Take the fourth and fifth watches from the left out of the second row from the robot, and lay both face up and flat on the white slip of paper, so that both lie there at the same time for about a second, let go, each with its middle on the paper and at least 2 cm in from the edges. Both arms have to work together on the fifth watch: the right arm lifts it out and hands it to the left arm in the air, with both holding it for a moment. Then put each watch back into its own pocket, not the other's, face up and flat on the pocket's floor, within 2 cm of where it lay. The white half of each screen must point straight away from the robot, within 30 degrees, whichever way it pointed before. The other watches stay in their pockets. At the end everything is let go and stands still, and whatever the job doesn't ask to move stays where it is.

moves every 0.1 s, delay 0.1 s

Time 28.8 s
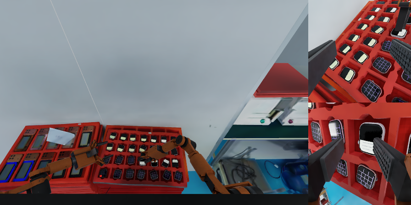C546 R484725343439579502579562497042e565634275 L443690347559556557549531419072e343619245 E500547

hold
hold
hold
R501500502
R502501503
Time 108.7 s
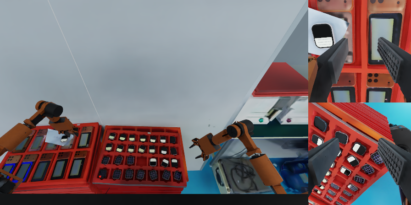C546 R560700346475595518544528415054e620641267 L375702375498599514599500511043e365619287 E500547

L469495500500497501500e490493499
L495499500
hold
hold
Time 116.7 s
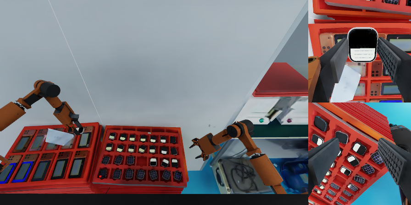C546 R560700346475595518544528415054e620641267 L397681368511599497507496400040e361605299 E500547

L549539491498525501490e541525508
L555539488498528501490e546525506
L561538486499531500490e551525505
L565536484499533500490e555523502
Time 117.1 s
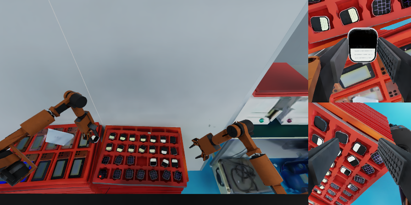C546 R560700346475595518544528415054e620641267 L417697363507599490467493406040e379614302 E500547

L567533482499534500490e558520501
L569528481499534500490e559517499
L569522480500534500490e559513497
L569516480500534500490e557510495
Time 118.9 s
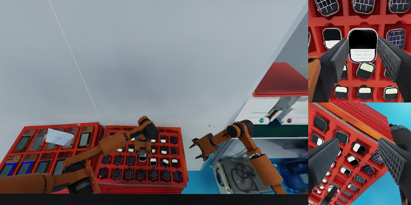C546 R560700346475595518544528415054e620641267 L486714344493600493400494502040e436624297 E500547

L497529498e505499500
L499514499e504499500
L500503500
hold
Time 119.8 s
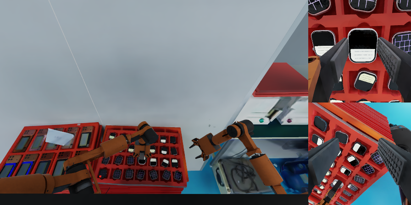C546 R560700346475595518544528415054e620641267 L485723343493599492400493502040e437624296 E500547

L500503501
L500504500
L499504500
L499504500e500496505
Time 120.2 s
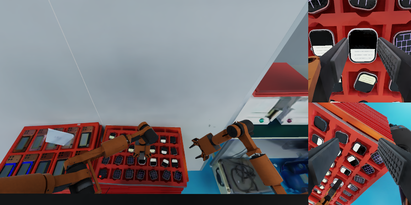C546 R560700346475595518544528415054e620641267 L485724344493599492400493502040e438624296 E500547

L500504500e500496505
L499504500
L500504500
L500504500
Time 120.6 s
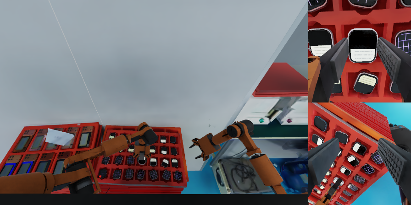C546 R560700346475595518544528415054e620641267 L485726344493599492400494502040e437623297 E500547

L499504500
L500503500
hold
hold
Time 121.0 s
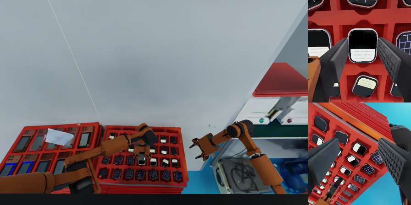C546 R560700346475595518544528415054e620641267 L484727344493599492400493501040e438623297 E500547

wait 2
L499502500
L499504500
L499504500
L500504500
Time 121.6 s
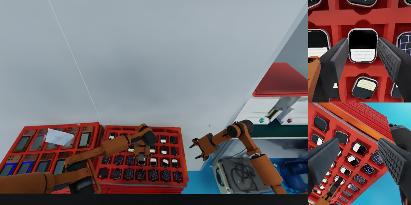C546 R560700346475595518544528415054e620641267 L484728344493599492400493501040e438623297 E500547

L500504500
L500504500
L500504500
L499503500
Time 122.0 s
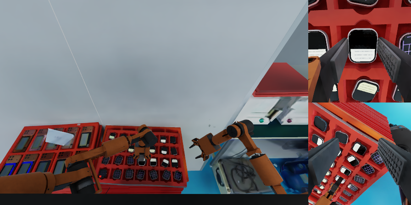C546 R560700346475595518544528415054e620641267 L484730344493599492400493501040e439623297 E500547

L500501500
hold
hold
hold
L501500501500500500514
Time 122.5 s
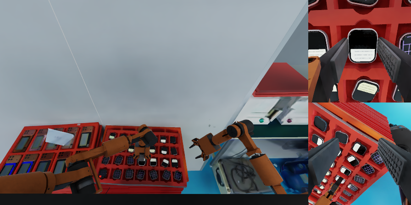C546 R560700346475595518544528415054e620641267 L484730344493599492400493501040e439622298 E500547

L500500501500500500507
hold
hold
hold
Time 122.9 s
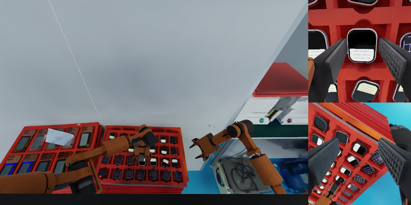C546 R560700346475595518544528415054e620641267 L484730344493599492400493501045e439622298 E500547

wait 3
L500499500
L501497500
L501493500
L501489500
L501487500
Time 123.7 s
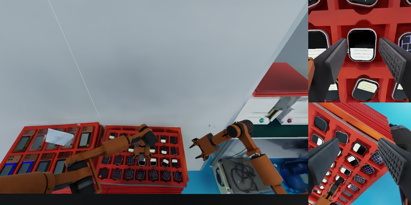C546 R560700346475595518544528415054e620641267 L484729344493599492400493502045e438623298 E500547

L501487500
L501486500
L501486500
L501492500
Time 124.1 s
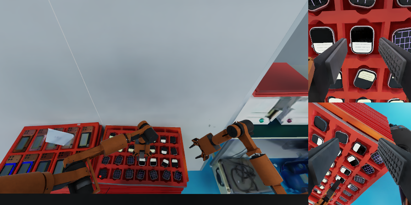C546 R560700346475595518544528415054e620641267 L485723345493600493400493502045e437623298 E500547

L500492500
L501488500
L502486500
L501486500
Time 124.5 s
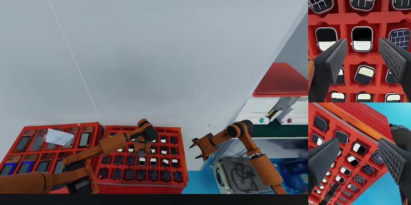C546 R560700346475595518544528415054e620641267 L485719344493599492400493502045e436624298 E500547

L500491500
L500491500
L501488500
L501492500
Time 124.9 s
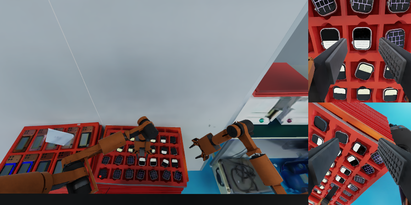C546 R560700346475595518544528415054e620641267 L486714344493599492400493502045e435624298 E500547

L500498500
hold
hold
hold
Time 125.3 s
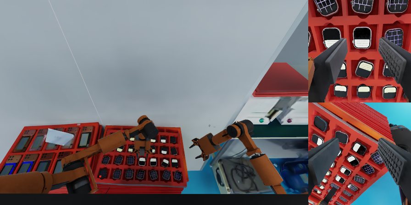C546 R560700346475595518544528415054e620641267 L486713344493599492400494502045e435624298 E500547

hold
hold
hold
hold
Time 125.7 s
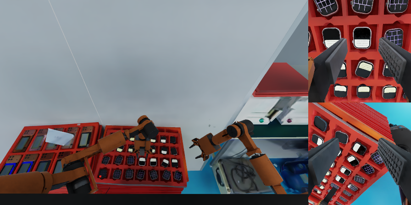C546 R560700346475595518544528415054e620641267 L486713344493599492400493501045e435624298 E500547

hold
hold
hold
hold
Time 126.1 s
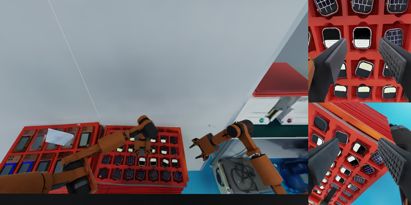C546 R560700346475595518544528415054e620641267 L486713344493599492400493501045e435624298 E500547

hold
hold
hold
hold
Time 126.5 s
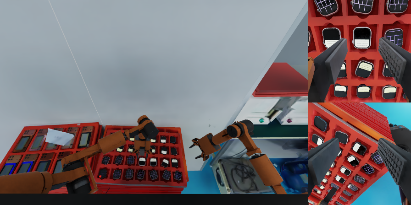C546 R560700346475595518544528415054e620641267 L486713344493599492400493501045e435624298 E500547

done
